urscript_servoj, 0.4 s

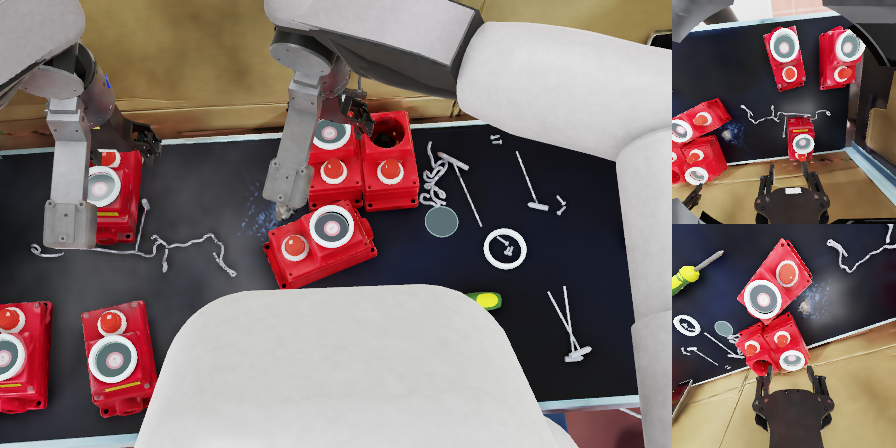R joints 90 6 -113 -63 -3 -7 69, 513 -13 105, 18 -9 -98, 41 91 0, 62. L joints -97 46 113 -86 27 -50 -54, 471 233 133, 12 -1 -99, 9 100 0, 52. Camera 8 20 991, 39 -3 -92, -7 -100 0
servoj([1.5781, 0.1071, -1.9663, -1.0937, -0.0450, -0.1264, 1.2060]) # right
rq_move(29) # right
servoj([-1.6866, 0.7955, 1.9645, -1.4943, 0.4707, -0.8757, -0.9466]) # left
rq_move(66) # left

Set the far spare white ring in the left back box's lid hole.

servoj([1.7285, 0.1782, -2.0164, -1.2917, 0.0582, -0.0531, 1.2102]) # right
rq_move(26) # right
rq_move(65) # left
